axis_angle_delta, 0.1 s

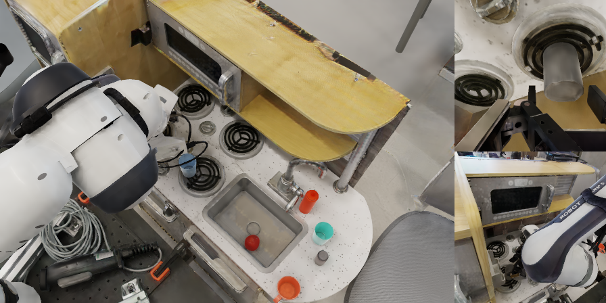R 547 235 84, 25 43 -87, -87 49 -1, 59. Camera 236 -397 1149, 33 35 -88, 72 -69 0

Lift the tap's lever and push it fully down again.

position: -0.7 -4.0 5.8; rotation: -0.23 0.33 -0.92 3.9; gripper: 5.9
